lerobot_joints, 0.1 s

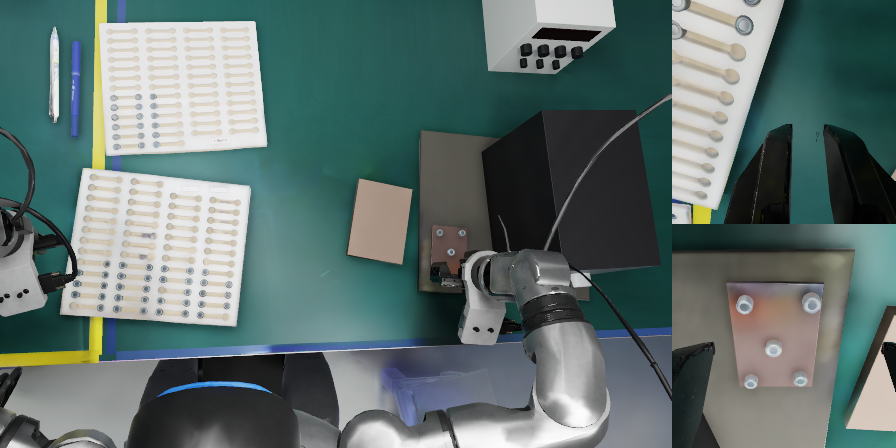R joints -83 -98 96 6 -66 -60 3, 197 -327 80, 7 -2 -100, 10 99 -1, 72. L joints -100 83 -107 18 27 -63 -39, 247 258 75, -1 0 -100, -23 97 0, 13. Camera 143 -6 846, 17 -18 -97, -4 -98 17
{"right_j1.pos": -82.7, "right_j2.pos": -98.0, "right_j3.pos": 96.5, "right_j4.pos": 6.0, "right_j5.pos": -65.6, "right_j6.pos": -59.7, "right_j7.pos": 3.4, "right_grip.pos": 88, "left_j1.pos": -99.8, "left_j2.pos": 82.6, "left_j3.pos": -106.8, "left_j4.pos": 18.1, "left_j5.pos": 26.6, "left_j6.pos": -63.4, "left_j7.pos": -38.9, "left_grip.pos": 16}

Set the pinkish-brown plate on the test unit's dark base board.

{"right_j1.pos": -82.9, "right_j2.pos": -98.1, "right_j3.pos": 96.0, "right_j4.pos": 6.0, "right_j5.pos": -64.8, "right_j6.pos": -59.9, "right_j7.pos": 3.6, "right_grip.pos": 91, "left_j1.pos": -99.8, "left_j2.pos": 82.6, "left_j3.pos": -106.8, "left_j4.pos": 18.1, "left_j5.pos": 26.6, "left_j6.pos": -63.4, "left_j7.pos": -38.9, "left_grip.pos": 17}
